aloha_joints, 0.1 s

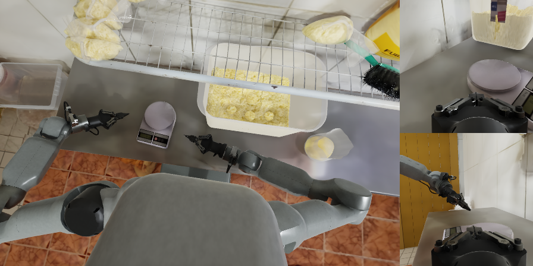R joints -29 26 -62 115 39 30 -8, 273 56 107, 23 97 -4, 97 -23 -1, 0. L joints 124 -22 -67 -100 -46 -10 50, 341 349 81, 50 -72 -48, -82 -57 0, 0. Camera 124 -33 963, 20 3 -98, 15 -99 0
[2.156, -0.384, -1.166, -1.745, -0.803, -0.170, 0.873, 0.00, -0.502, 0.448, -1.079, 2.005, 0.678, 0.531, -0.135, 0.00]

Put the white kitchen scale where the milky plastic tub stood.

[2.104, -0.276, -0.995, -1.719, -0.811, -0.233, 0.778, 0.00, -0.491, 0.490, -1.070, 2.078, 0.674, 0.295, 0.009, 0.00]
